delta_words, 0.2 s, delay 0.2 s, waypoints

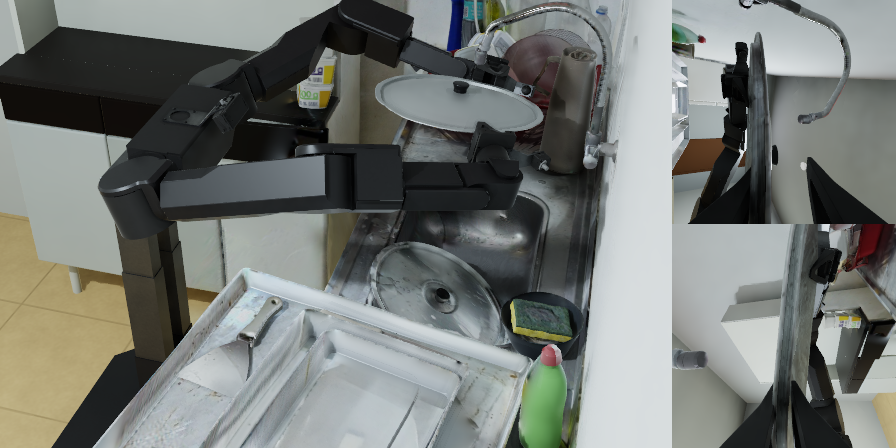R 267 857 1494, -9 -9 99, -15 99 8, 9. L 323 883 1728, -2 -38 -92, 26 -89 37, 33. Base. Camera 1181, 0 58 81, 100 0 0

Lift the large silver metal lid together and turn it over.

R right 2 up 4 near 8 tipaway 0 close 9 L away 10 tipaway 0 open 2 B500500500
